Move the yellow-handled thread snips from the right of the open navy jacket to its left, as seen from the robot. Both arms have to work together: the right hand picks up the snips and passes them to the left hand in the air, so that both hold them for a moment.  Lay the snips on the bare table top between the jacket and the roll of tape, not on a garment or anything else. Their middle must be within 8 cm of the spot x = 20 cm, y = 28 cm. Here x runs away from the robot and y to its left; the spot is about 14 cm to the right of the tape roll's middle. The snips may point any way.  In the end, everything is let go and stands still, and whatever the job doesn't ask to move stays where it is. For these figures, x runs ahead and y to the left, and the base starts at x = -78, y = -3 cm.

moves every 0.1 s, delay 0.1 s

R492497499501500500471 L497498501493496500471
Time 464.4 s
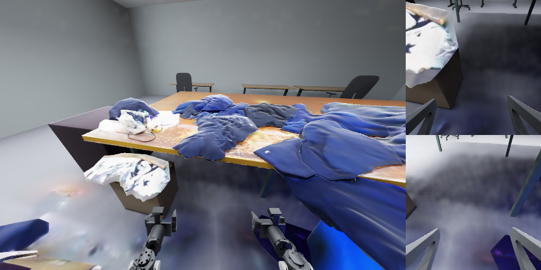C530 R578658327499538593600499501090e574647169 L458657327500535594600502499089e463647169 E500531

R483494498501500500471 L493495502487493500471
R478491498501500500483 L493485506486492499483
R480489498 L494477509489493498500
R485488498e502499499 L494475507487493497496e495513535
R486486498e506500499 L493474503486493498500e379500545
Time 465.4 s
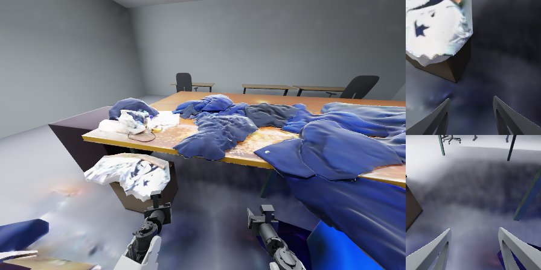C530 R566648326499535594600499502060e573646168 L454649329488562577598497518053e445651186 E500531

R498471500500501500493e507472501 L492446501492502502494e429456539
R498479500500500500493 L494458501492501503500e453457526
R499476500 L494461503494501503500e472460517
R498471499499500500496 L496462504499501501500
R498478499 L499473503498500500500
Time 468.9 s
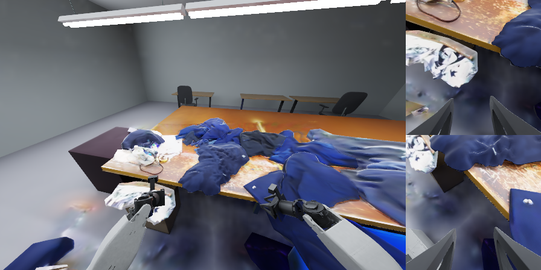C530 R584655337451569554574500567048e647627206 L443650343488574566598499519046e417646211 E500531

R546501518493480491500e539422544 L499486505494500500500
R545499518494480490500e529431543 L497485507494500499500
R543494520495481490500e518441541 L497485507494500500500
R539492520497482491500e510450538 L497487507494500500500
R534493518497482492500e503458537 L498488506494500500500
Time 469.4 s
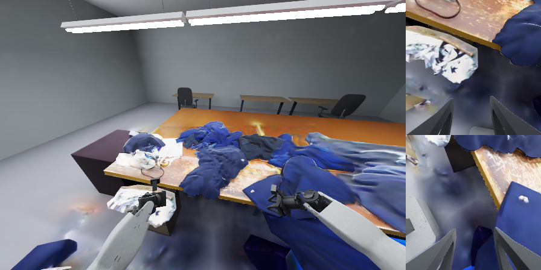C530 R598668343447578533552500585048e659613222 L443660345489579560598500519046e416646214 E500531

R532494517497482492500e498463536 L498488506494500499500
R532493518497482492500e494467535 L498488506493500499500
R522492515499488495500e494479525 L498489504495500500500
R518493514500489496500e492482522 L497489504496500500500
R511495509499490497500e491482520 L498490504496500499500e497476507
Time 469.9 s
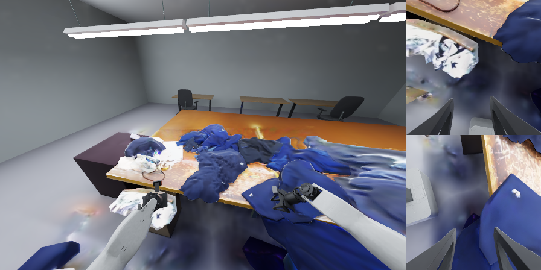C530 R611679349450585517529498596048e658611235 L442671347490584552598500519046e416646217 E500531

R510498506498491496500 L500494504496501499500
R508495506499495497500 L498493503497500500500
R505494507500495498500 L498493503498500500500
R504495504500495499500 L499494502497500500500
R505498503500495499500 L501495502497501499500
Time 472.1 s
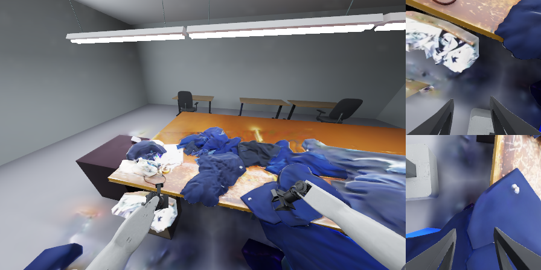C530 R618690352455589505508499600048e653614246 L442681349491589545598500519046e415645222 E500531

B519500500
B520500500
B521500500
B520500500
B520500500
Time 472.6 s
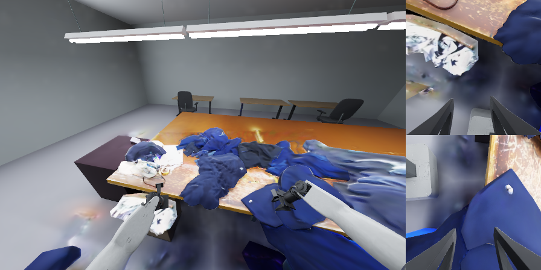C530 R618690352455589505508499600048e653614245 L442681349491589545598500519046e415645222 E500531

B520500500
B521500500
B521500500
B521500500
B521500500
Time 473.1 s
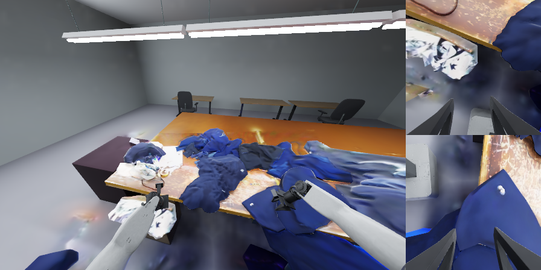C530 R618690352455589505508499600048e653614245 L442681349491589545598500519046e415645222 E500531

B520500500
B520500500
B520500500
B520500500
B520500500
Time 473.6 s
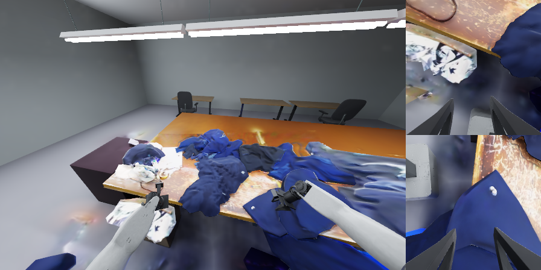C530 R618690352455589505508499600048e653614245 L442681349491589545598500519046e415645222 E500531

B520500500
B520500500
B521500500
B521500500
B521500500
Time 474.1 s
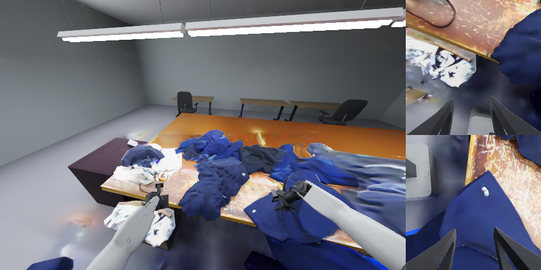C530 R618690352455589505508499600048e653614245 L442681349491589545598500519046e415645222 E500531

L499498501 B521500500
B520500500
B520500500
B520500500
B520500500
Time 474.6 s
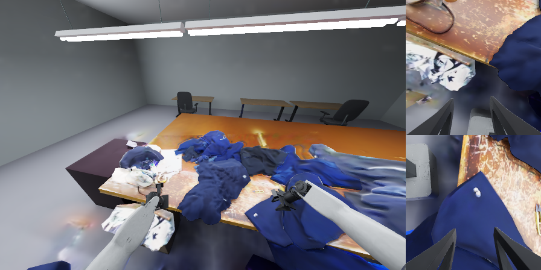C530 R618690352455589505508499600048e653614245 L442681349491589545598500519046e415645222 E500531

B520500500
B520500500
B520500500
B521500500
B521500500
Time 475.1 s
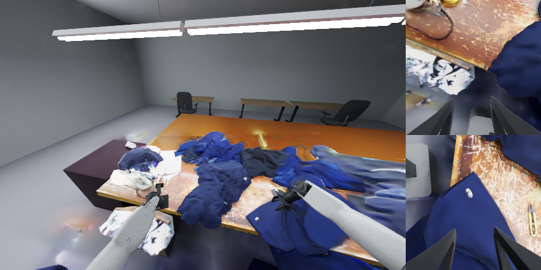C530 R618690352455589505508499600048e653614245 L442681349491589545598500519046e415645222 E500531

B521500500
B521500500
B520500500
B520500500
B520500500
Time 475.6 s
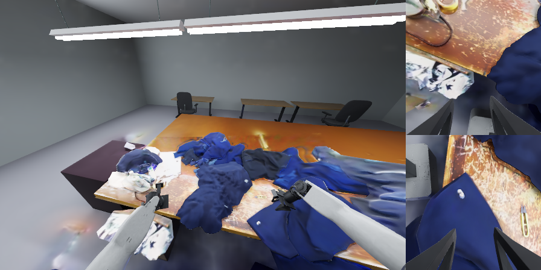C530 R618690352455589505508499600048e653614245 L442681349491589545598500519046e415645222 E500531

B520500500
B520500500
B520500500
B520500500
B521500500
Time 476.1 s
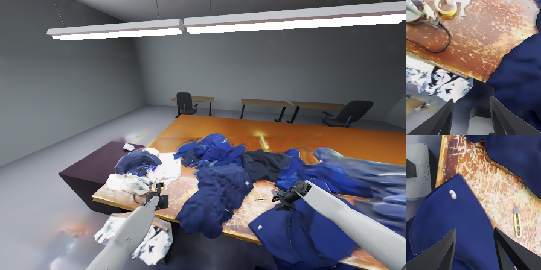C530 R618690352455589505508499600048e653614245 L442681349491589545598500519046e415645222 E500531

B521500500
B521500500
B521500500
B520500500
B520500500
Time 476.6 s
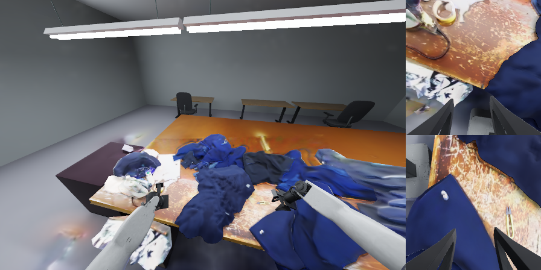C530 R618690352455589505508499600048e653614245 L442681349491589545598500519046e415645222 E500531

B520500500
B520500500
B520500500
B520500500
B520500500
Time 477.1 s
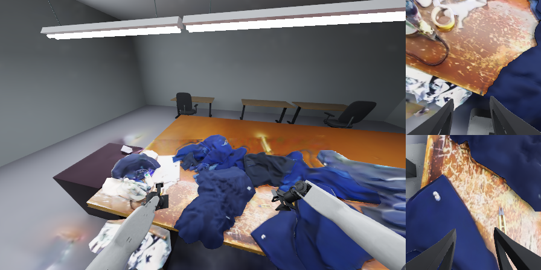C530 R618690352455589505508499600048e653614245 L442681349491589545598500519046e415645222 E500531

B521500500
B516500500
B511500500
B506500500
hold
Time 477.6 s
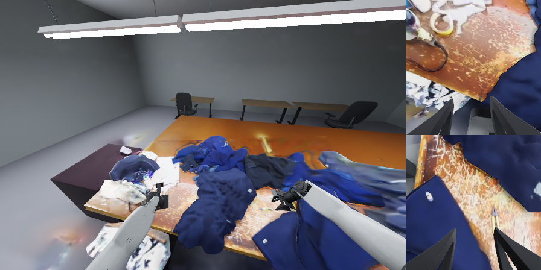C530 R618690352455589505508499600048e653614245 L442681349491589545598500519046e415645222 E500531

hold
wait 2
R501507506500499497495
R502516511500498493495
R500525517499498490500
R498527522500498490500
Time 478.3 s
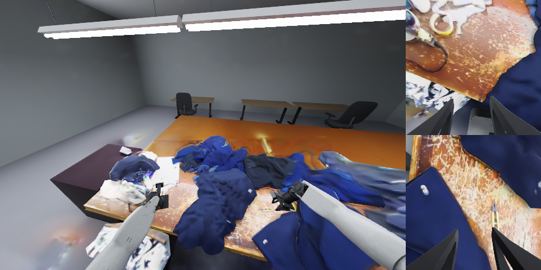C530 R620696354462592503506499600042e650615248 L442681349491589545598500519046e415645222 E500531

R497520521500498492500
R499521520500498491500
R502526520500498490500
R502523518501498491500
R496524516501498492500
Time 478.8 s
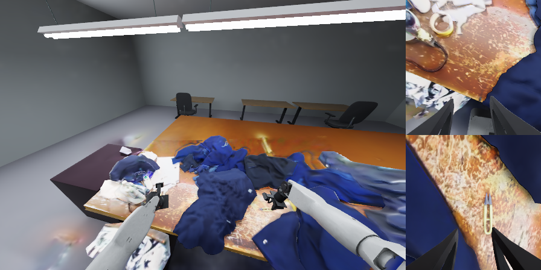C530 R622710361479598501502500600042e640620259 L442681349491589545598500519046e415645222 E500531

R497525515500498491500
R500523515500499492500
R496511511500499496500
R497509508501499497500
R501510506501499496500
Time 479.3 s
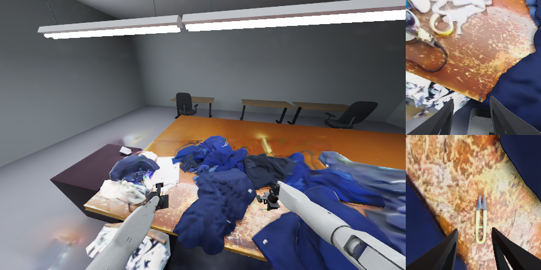C530 R621721366491600500499500600042e631623267 L442681349491589545598500519046e415645222 E500531

R502512504500500496500
R498510502500500497500
R496507504500499498500
R498506504500499498500
R500505505500500498500
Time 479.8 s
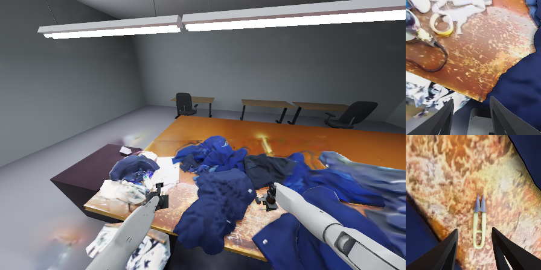C530 R622727367497600500498500600042e627625269 L442681349491589545598500519046e415645222 E500531

R499504504501500498500
R499505504501499498500
R499503502
R498500502
R499498502
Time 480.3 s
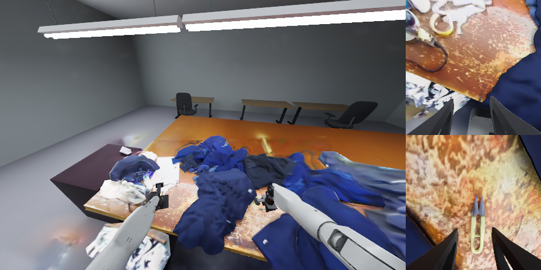C530 R623730368500600500498500600042e624625271 L442681349491589545598500519046e415645222 E500531

R499498502
R500497502
R500497502
R500498502
R500498501
R499498501
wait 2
R500503500500501499500
R499508501
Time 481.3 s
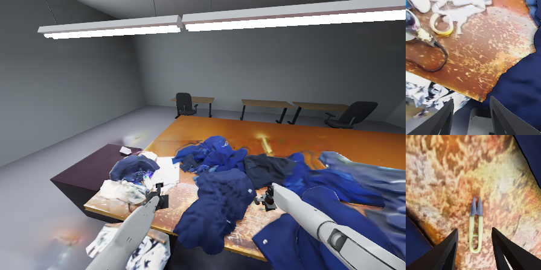C530 R623729369500600501498499600042e623625272 L442681349491589545598500519046e415645222 E500531

R497511501499502500500
R497511501
R497509502500501500494
R498507501500500500494
R499506500500500500495
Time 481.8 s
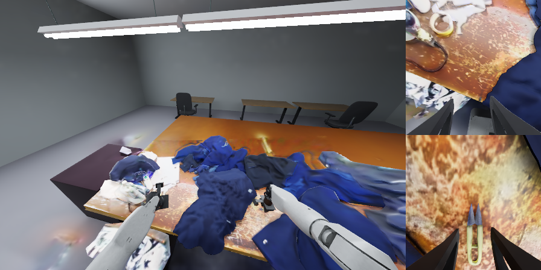C530 R622735369500600500500500600038e618626275 L442681349491589545598500519046e415645222 E500531

R500505500
R500503500500500500465
R500502501501500500465
R500501503502500500479
R499501503502500499485
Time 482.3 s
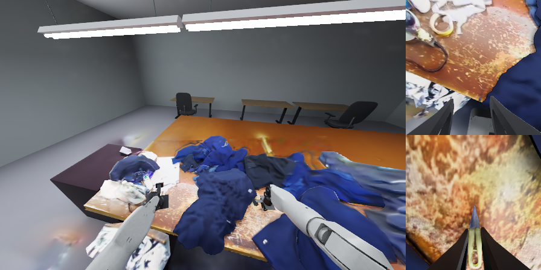C530 R622735369500600499500501600016e616626276 L442681349491589545598500519046e415645222 E500531

R499501502502500499485
R499501502502500500485
R499494502
R500486501
R500475498500500502490
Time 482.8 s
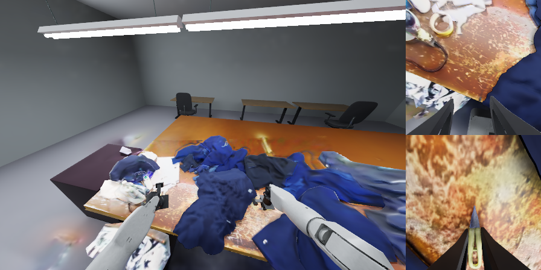C530 R621734370500600501499499600016e618626275 L442681349491589545598500519046e415645222 E500531

R505468497499501503490
R508465497500501505490
R507464498500501507490
R504479496500501505490
R504493496
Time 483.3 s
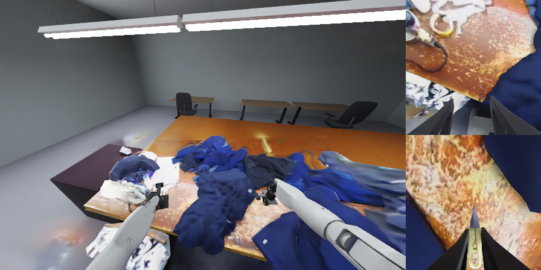C530 R621719371493600502499498600016e628623270 L442681349491589545598500519046e415645222 E500531

R500502495
R497504495
R497502496
R498500498
hold
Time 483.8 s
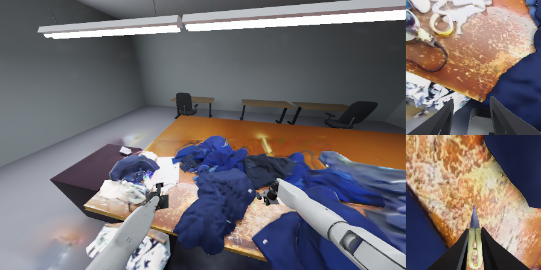C530 R622719370492600501499499600016e630622269 L442681349491589545598500519046e415645222 E500531

hold
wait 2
R496496499499503502490 L506499497501502502500
R493493498499507505490 L511500494502504503500
R487489497498512508490 L520500490504506504500e475484498
R485487496498515510490 L522500488505507505500e469481498
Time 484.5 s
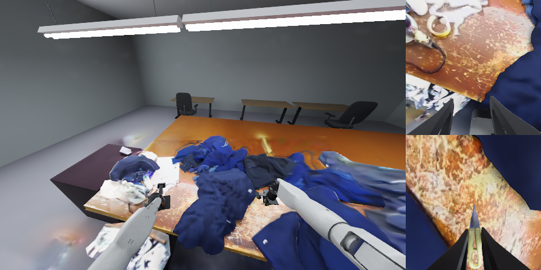C530 R619717369487599501507500600016e630623268 L446681348491588547599502515046e414644221 E500531

R484486494498516511490 L519499487506508507500e471481499
R484487493497516511490 L517496490507508507500
R484489491496516510490 L519495491506507506500
R482489493497515510490 L523497490506507505500
R480488493497515510490 L525500488506508505500e493494498
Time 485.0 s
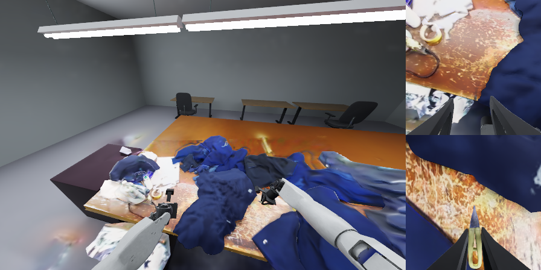C530 R611711368469595503534508594016e632625263 L456682342489582556599511503046e405639220 E500531

R480489492497516510490 L524499488506508505500e494494499
R479489492497517509490 L520498489505508506500
R477490492497517509490 L520496492506507505500
R475491491497516509490 L522497492506507505500
R472491491496516509490 L524499490506508505500
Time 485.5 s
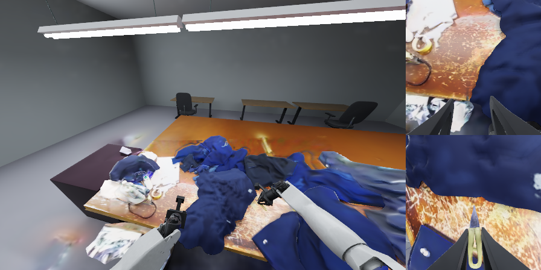C530 R601704365455589510558520579016e632630254 L468683336490576564597521491046e404638218 E500531

R469492490496516509490 L524499490506508505500e508505493
R467491490496517508490 L523497492506507505500e510506491
R464492489495517508490 L522499491506506505500
R461493487494516508490 L528503486504508504500
R458494488494516507490 L525501489505508505500
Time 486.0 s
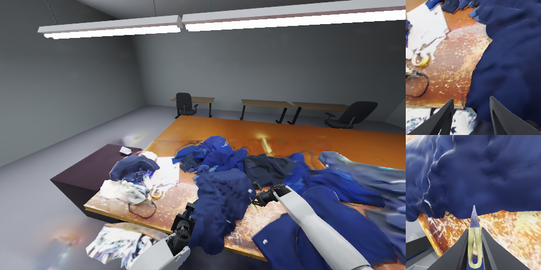C530 R588699362448583519576534556016e627638245 L480684331492568573593531480046e406640217 E500531

R456494488494516506490 L521498493506507505500e511506492
R475494490494513502490e549465505 L513495499505504503500e513507489
R481487495493518501490e544467507 L515499495503504502500
R471485492491520502490e531475506 L521505488502506503500
R468489489491518502490e519484503 L516502492503505503500e508504493
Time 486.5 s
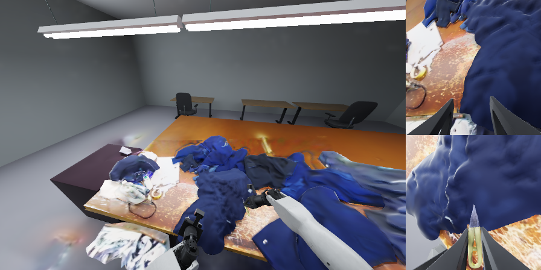C530 R575698359446580525581542540016e630636242 L490684327496562579588539473046e410642214 E500531

R457494483489519503490e502498497 L513500496504504503500e510505492
R453493483488519504490e486511492 L515499496505504504500
R459493486490516504490 L517504491502505503500
R454495485491515506490e477516491 L517504493502505503500
R450498484492514507490e478515492 L516500497505505505500e510504495
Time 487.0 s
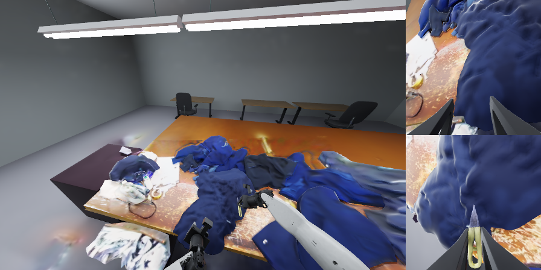C530 R561695356450582528586549512016e629637241 L498686323500558581583545467046e412644213 E500531

R465498489494509504490 L513498500505504504500e512505494
R473496495495510503490 L519502495503505502500
R468495495494513505490e487506500 L520505491503506504500
R470495496495511505490e495500503 L515504494503505504500
R468497492495508505490 L514501500503504503500e510504498
